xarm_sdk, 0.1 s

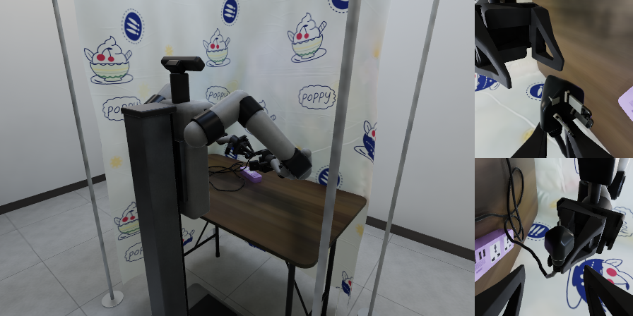R 411 -10 158, 24 96 -14, 1 14 99, 51. L 448 39 158, 9 -91 -41, -1 41 -91, 16. Camera -645 -751 628, 73 59 -34, 63 -78 0
right.set_servo_cartesian([411.3, -10.0, 157.7, 98.1, 1.4, 166.3])
right.set_gripper_position(485)
left.set_servo_cartesian([448.5, 39.1, 157.7, -114.1, 1.7, -175.4])
left.set_gripper_position(149)

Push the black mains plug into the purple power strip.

right.set_servo_cartesian([411.6, -0.8, 159.4, 97.8, 1.7, 167.1])
right.set_gripper_position(491)
left.set_servo_cartesian([448.0, 38.9, 158.0, -113.6, 1.6, -175.5])
left.set_gripper_position(0)
